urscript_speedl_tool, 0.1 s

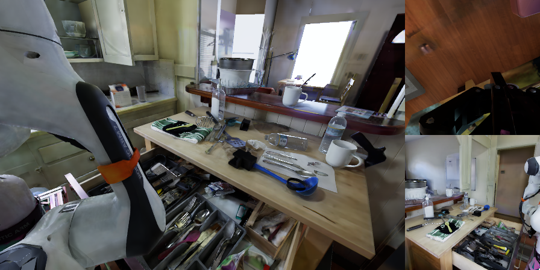R -134 525 99, 10 99 10, -39 -5 92, 0. Camera 415, 1 45 89, 100 -3 0

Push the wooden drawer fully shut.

speedl(in_tool([0.006, 0.002, 0.032, -0.03, -0.03, -0.02]), a=5)
rq_move(255)
